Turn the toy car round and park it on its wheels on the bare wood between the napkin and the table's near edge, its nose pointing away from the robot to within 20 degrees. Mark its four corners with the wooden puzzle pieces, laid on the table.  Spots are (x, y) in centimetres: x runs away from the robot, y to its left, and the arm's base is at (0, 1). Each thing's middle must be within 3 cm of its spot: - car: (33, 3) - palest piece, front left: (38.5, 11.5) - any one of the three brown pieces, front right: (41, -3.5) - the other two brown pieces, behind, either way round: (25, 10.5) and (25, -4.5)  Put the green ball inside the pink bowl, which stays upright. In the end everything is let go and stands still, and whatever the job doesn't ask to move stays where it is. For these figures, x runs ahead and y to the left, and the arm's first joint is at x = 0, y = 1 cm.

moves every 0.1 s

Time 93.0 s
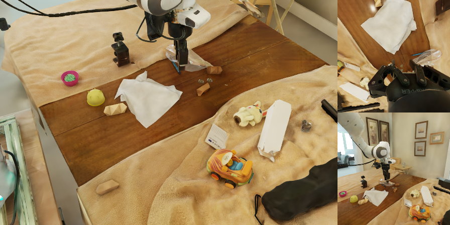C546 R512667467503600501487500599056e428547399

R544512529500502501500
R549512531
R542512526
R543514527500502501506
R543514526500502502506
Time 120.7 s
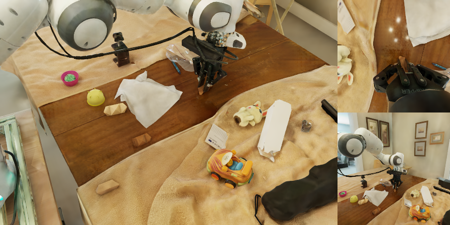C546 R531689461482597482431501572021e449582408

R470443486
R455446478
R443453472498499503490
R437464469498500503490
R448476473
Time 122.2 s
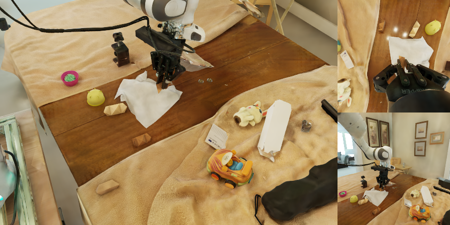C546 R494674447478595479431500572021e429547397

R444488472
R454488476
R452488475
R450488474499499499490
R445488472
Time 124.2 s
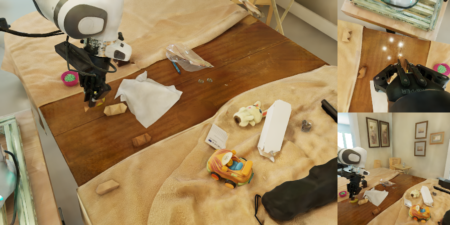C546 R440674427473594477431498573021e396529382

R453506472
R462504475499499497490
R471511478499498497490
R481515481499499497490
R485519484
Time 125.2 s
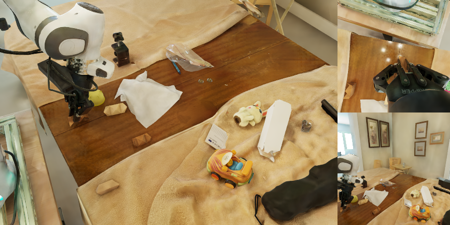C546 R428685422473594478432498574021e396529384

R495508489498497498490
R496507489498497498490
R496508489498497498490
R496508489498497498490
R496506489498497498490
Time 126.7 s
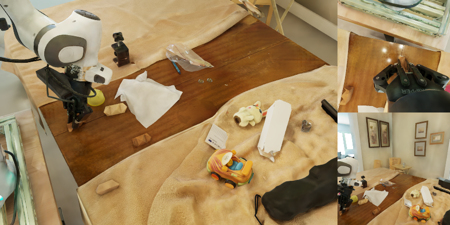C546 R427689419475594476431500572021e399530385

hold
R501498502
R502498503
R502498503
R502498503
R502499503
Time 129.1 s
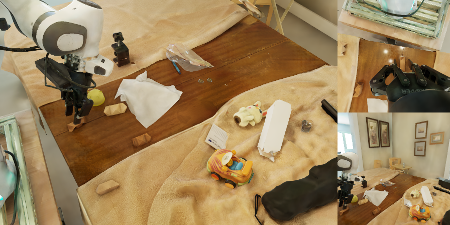C546 R430679416474593474433502575045e390528380

R527464461504506500505
R526475458504506500505
R525485455503505501500
R524491454502504500500
R524494455502504500500
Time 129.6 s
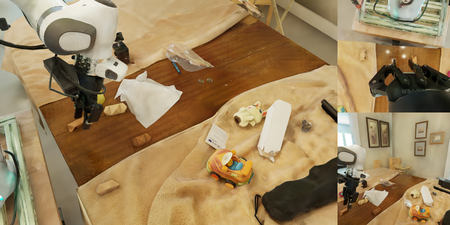C546 R441671402473594478442502581050e383527373

R525496456502504500506
R525496456502504501506
R527496458502503501505
R529496459502503501500
R530498459502504501500
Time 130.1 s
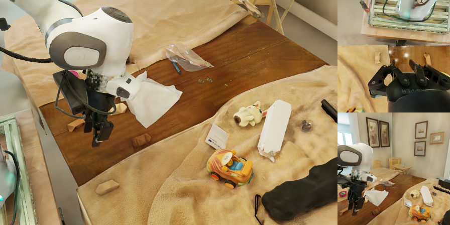C546 R450669387472594481449502586056e385527371

R530500459502504501500
R530503459501504502506
R528504462501503502506
R525505467501502502505
R521505472501501502500
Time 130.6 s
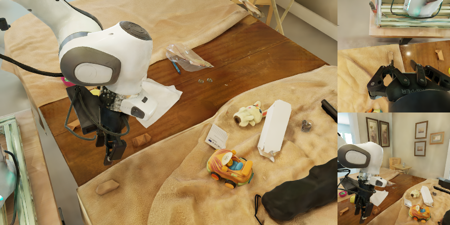C546 R460669374470594484456502590062e391527370

R516505479
R513506482502499501500
R511506484502499501500
R510507485
R510507486501499501500
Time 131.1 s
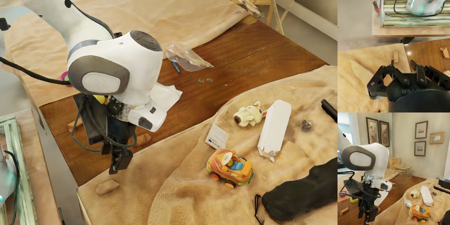C546 R463670369469594485459501591062e395528369

R510507487
R510507488
R510507488502499500500
R509507489
R507506490
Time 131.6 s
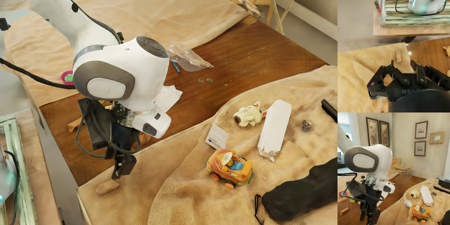C546 R465671366468593485460501592062e398528369

R506505493502498499500
R505504495502497499500
R505504496502497499500
R505504496502497499500
R504504496
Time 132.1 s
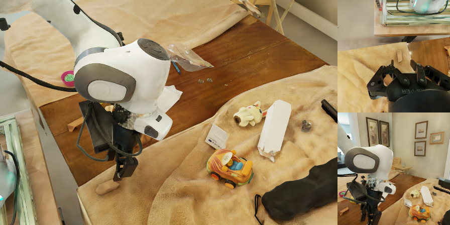C546 R466672365468594485459500591062e399528369

R502503497
R501502498
hold
hold
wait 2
R493512500500497500500
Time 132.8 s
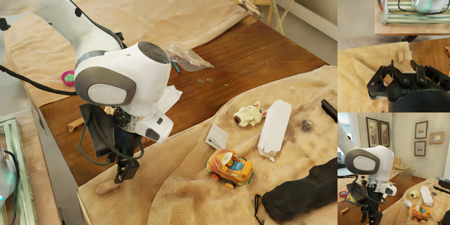C546 R467673364469594486458500591062e401529369

R488523500500495500500
R486526500500495500500
R484528499500496501500
R485525498500496500500
R488522498500497500500
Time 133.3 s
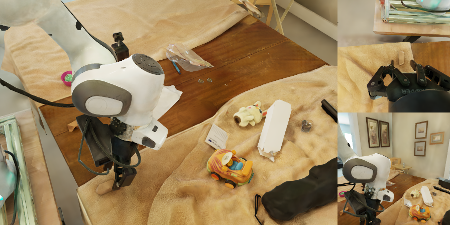C546 R464681364470594484453500588062e405530370

R489519497
R490515497
R492513497
R493508497
R493508498
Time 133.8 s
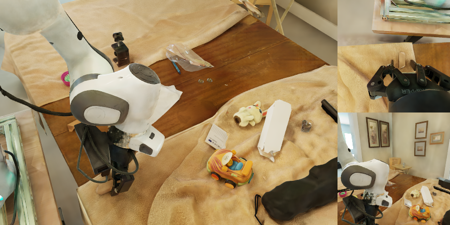C546 R462686363469594484452500588062e409531370

R493508498
R492509498
R492509498
R493507498
R494504499
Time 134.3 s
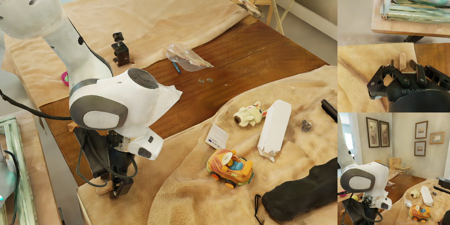C546 R461689363469594484452499587062e411532370

R494502499
R495501499
R495501499500501499460
R495501499500501499460
R495500499500501500460
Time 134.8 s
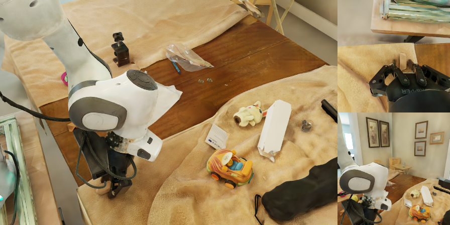C546 R461689363470594484452499588044e411532370

R496499500499500500460
R497499501499500500461
R496500502500501500471
R496500503500501500479
R497500503500501500479
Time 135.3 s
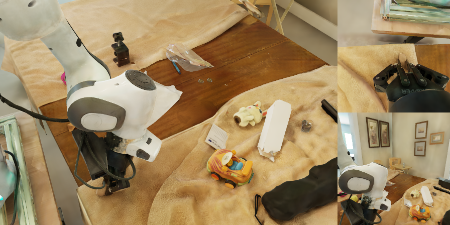C546 R461689362470594484451500587020e411532370

R498500502500501500479
R499500502
R500500502
R500500502
R501500502
R501500502
R501500502
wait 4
R501482501
R500465501
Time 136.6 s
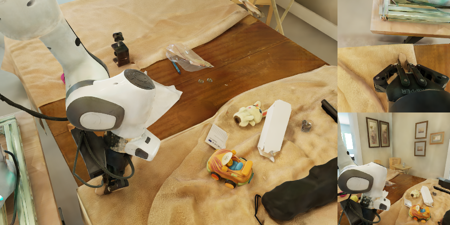C546 R460688363470594484452500588020e409531370

R492458511
R485457521500501500490
R477461530
R479472523
R476482524500502500490
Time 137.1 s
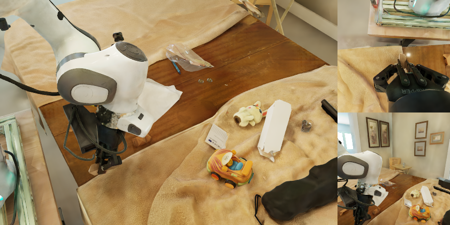C546 R456677372470594484453500588020e396528370

R475490526500503501490
R471494532500503501490
R477495526
R482505520499502501490
R488513513
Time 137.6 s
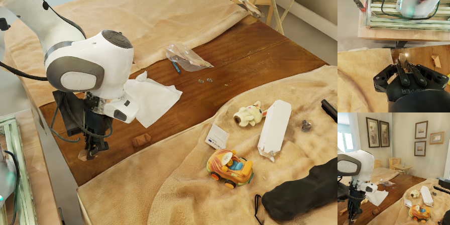C546 R447678382469594485455500589020e391527371

R492519510
R495521508
R498521505
R501519503
R503517502
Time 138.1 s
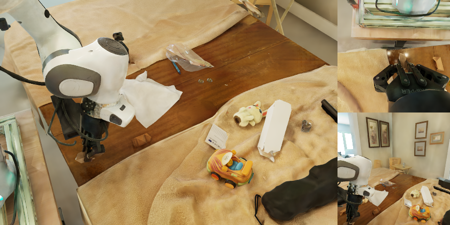C546 R444684384469594485456500590020e395528373

R504513501
R504511501
R505510500
R505510500
R505511500
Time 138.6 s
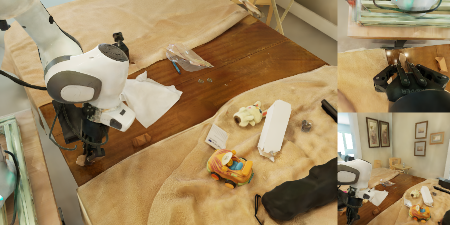C546 R444688385469594485456499590020e400529374

R506509500
R506506499
R506504499
R507502499
R507501499
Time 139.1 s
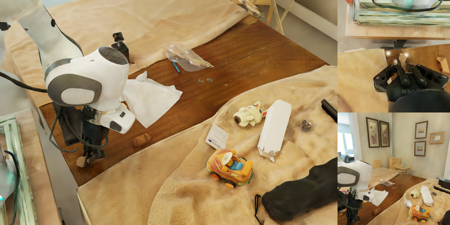C546 R443689385469594486456499590020e402529375

R507501499
R507501499
R505501498
R503501498
R501500497
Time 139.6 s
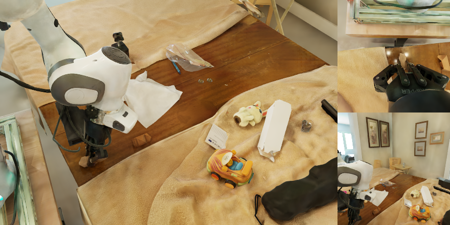C546 R445690385469594485456500590020e403530375

R500500497
R500499498
R500499498
R499499498
R499499498
hold
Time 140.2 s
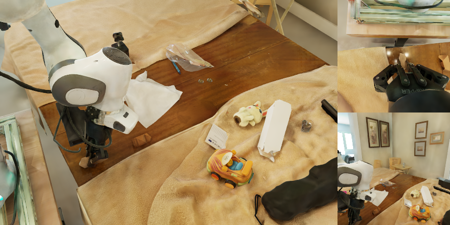C546 R445690384469594485456500590020e404530375

hold
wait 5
R500498500500500500524
R500498500500500499524
R500497501500500499524
R500497501500500499516
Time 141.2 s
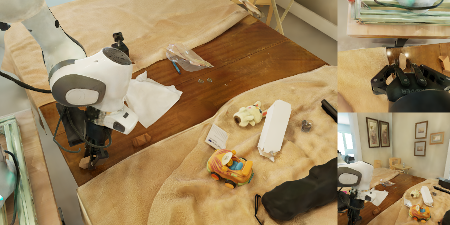C546 R445690384469594485456500590041e403529375

R500482501500501499506
R499468501
R509449500502506497500
R519436501503512493500
R530441501504515492509
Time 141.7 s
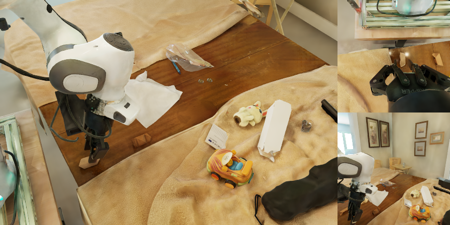C546 R449678383470594486461501592045e392527371

R536452501505516491509
R538464501504515492507
R527480502503511496500
R530488502503511497504
R536492503503512497500
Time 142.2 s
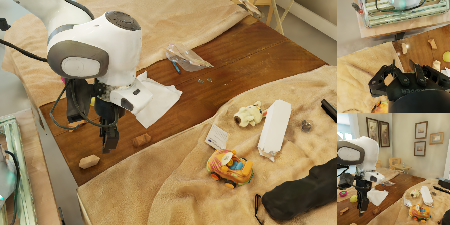C546 R461665381478597492475502597055e383527368

R544493502503514496500
R536497503503511497500
R539500503503511497505
R543503503503512496505
R551504503503513495500
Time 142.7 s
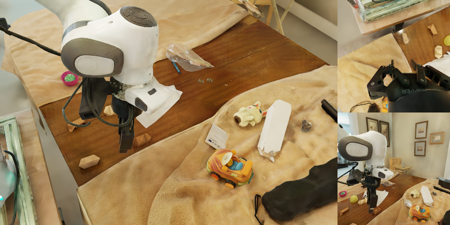C546 R474661379483598497489502599062e388527369

R542505504502510496500
R544507503502511496500
R547509504502512496500
R553509503502513494500
R543509504502510496500
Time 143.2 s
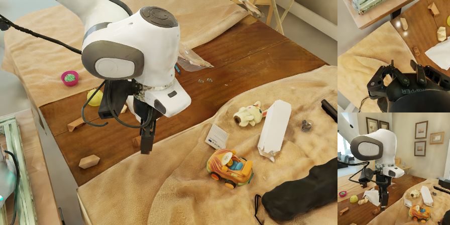C546 R488660378489599499502502600062e397528370

R544510503502511496509
R547510503502512495509
R554509503501513494507
R543509504501510495500
R545510504501511495505
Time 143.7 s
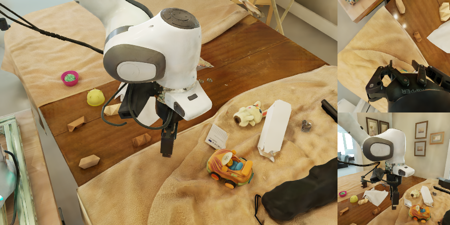C546 R502660376495600499514502599071e405530371

R548511503501512495505
R554510502501513494505
R544510503501510496500
R545511503501510496500
R548512503500511495500
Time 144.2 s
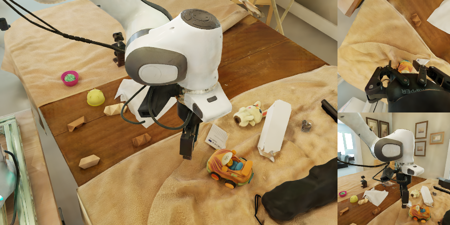C546 R516660375501600498527502596076e414533372

R554511503500513494500
R544512504500510495500
R546513503500510495509
R545514503499510495509
R545513503499510495507
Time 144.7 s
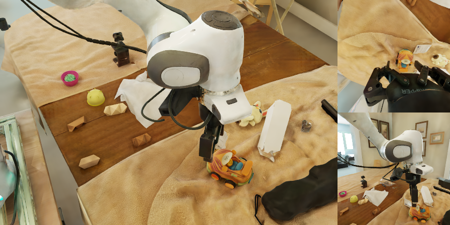C546 R530660373506600497540500591086e422537373

R542514504499508496500
R534514505499506497500
R529515505499505497500
R525516506499504497500
R523516506498504498500
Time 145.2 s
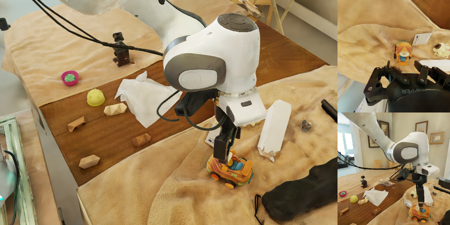C546 R540661372509599495547500588085e428541374

R521515506498503498500
R519515506499503498500
R518515506499503498500
R517515506499503498500
R517514506499502498500
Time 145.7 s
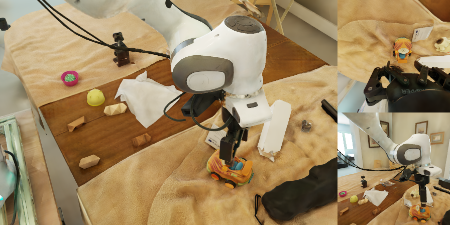C546 R544662372510599494551500586085e431543375

R514514507
R511513507
R509512507
R508511507
R507511507
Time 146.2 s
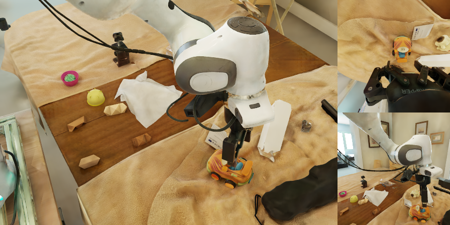C546 R545663371511599493552500586085e432544375

R507511508
R506511507
R504508505
R503504502
hold
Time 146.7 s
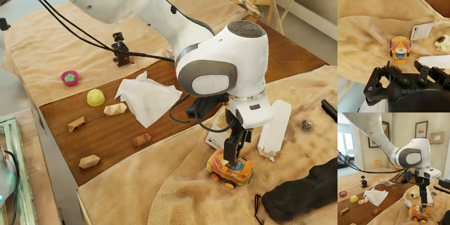C546 R547666374511599493551500586085e434545376

R500498499
R499497499
R498498500
R498499500
R497499501
R497499501
R497499501
R497499501
R497499501
R497499501
R497499501
R497499501
R497499501
R497499500
R497500500
R498500501
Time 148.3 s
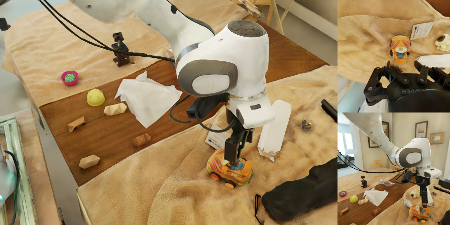C546 R547666373512599493552500586085e434545376

hold
hold
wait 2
R500515501
R501530501
R502529500
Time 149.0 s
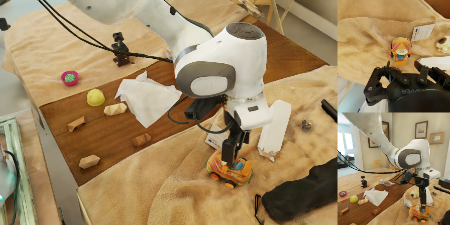C546 R545668374510599493551501586085e435546376

R507534499
R511535498
R512533498
R513530498
R513527498
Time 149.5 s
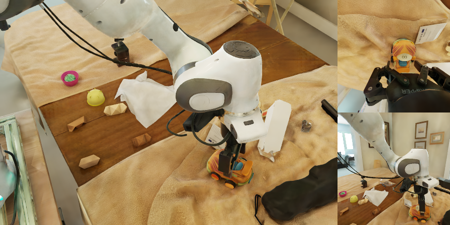C546 R545678373510599492552502586085e439549377

R514525498
R514518498
R514513498
R515508499
R515506499
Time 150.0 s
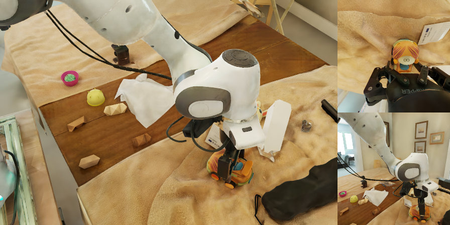C546 R545682373510599492552501586085e441551377

R514505500501500497460
R512506499500500498460
R508506499500499499460
R504504500500499500460
R501504500500499500460
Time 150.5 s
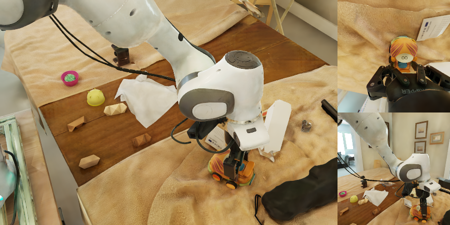C546 R548683373512599493552500585065e442553377

R500504500500499500460
R499504500500499500460
R499504500
R499504500
R499504500
R499504500
R499488500
R499472500
R498458500
R496446500
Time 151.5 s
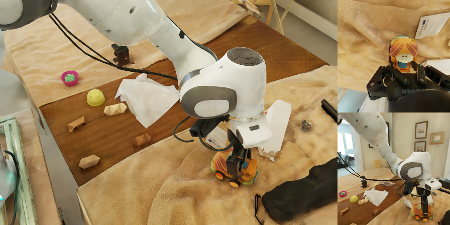C546 R550679373513599493552499586065e442552377

R492453499
R490464499
R488478498
R488487498
R488490497
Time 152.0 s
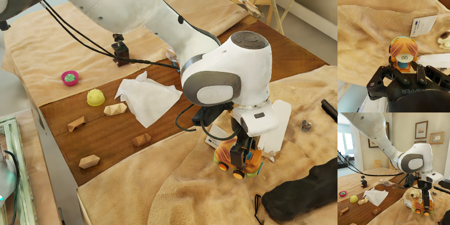C546 R551671373514599494552498586065e438549376

R488490497
R489490498
R491491498
R493493498
R495497498
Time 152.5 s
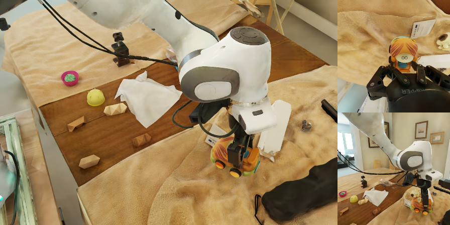C546 R548669373512599494552499586065e436547376

R498500499
hold
R502502500
R503502500
R503501500
R503501500
R503501500
R503501500
R503501500
R503501500
R503501500
R503501500
R503501500
R503501500
R503501500
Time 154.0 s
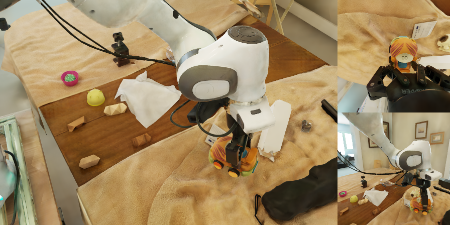C546 R548668373512599493551500586065e436547376

R503501500
R502501500
hold
R488498504500508501490
R474495509500515501490
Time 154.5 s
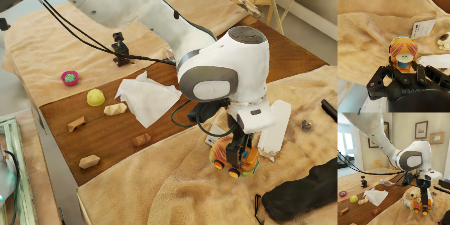C546 R548669373512599492555500584065e435547377

R460494514499521501490
R446493517499524502490
R451492514500518502490
R447491513501519502490
R445491511501521502490
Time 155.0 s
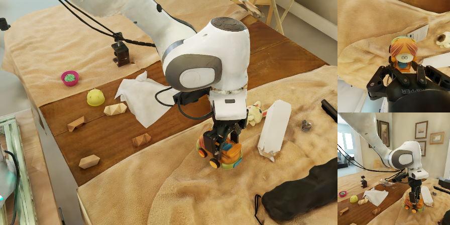C546 R537669379509599488575501567065e430543380

R452492507501517502490
R448493510501518502490
R444493512501521502490
R452493509501517502490
R448493511501518502490
